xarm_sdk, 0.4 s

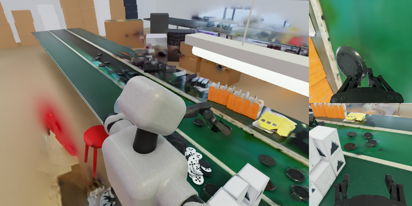R 259 -443 225, 90 34 -28, 35 -94 -1, 72. L 704 159 75, 63 -11 -77, -75 14 -64, 13. Camera -211 -349 868, 50 70 -52, 81 -58 0
right.set_servo_cartesian([258.6, -442.8, 225.4, -177.9, -73.6, 18.4])
right.set_gripper_position(850)
left.set_servo_cartesian([703.7, 159.3, 75.5, -140.0, 0.3, -100.6])
left.set_gripper_position(153)

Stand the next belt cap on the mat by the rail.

left.set_servo_cartesian([663.3, 129.8, 81.7, -140.7, 1.1, -109.8])
left.set_gripper_position(0)
